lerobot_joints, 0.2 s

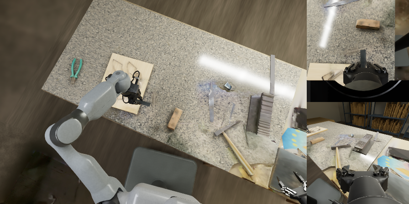R joints 55 -42 -67 95 37 -25 -78, 297 -567 135, 71 40 -58, 50 -87 1, 89. L joints 110 49 -58 -87 -58 7 58, 495 242 70, -1 -34 -94, -100 3 0, 22. Camera 195 94 1372, 24 6 -97, 25 -97 0
{"right_j1.pos": 55.2, "right_j2.pos": -42.3, "right_j3.pos": -66.9, "right_j4.pos": 95.3, "right_j5.pos": 37.1, "right_j6.pos": -25.2, "right_j7.pos": -78.4, "right_grip.pos": 100, "left_j1.pos": 110.5, "left_j2.pos": 48.8, "left_j3.pos": -58.1, "left_j4.pos": -86.7, "left_j5.pos": -57.9, "left_j6.pos": 7.3, "left_j7.pos": 57.8, "left_grip.pos": 25}

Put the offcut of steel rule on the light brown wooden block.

{"right_j1.pos": 55.2, "right_j2.pos": -42.3, "right_j3.pos": -66.9, "right_j4.pos": 95.3, "right_j5.pos": 37.1, "right_j6.pos": -25.2, "right_j7.pos": -78.4, "right_grip.pos": 100, "left_j1.pos": 110.5, "left_j2.pos": 50.1, "left_j3.pos": -59.2, "left_j4.pos": -89.0, "left_j5.pos": -59.3, "left_j6.pos": 9.7, "left_j7.pos": 55.8, "left_grip.pos": 0}
